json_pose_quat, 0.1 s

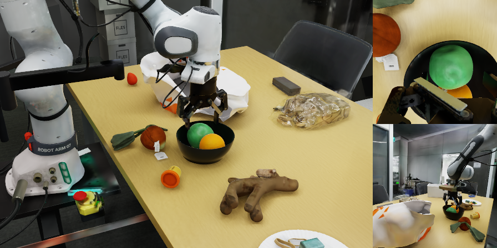R 406 -110 79, -1 0 -100, 100 -3 -1, 88. Camera -56 -1102 695, 34 81 -49, 92 -38 0
{"arm": {"position": [0.406, -0.110, 0.079], "rotation": [0.003, -0.718, -0.696, 0.002], "gripper": 0.088}}

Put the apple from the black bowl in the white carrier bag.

{"arm": {"position": [0.405, -0.111, 0.041], "rotation": [0.003, -0.723, -0.690, -0.001]}}
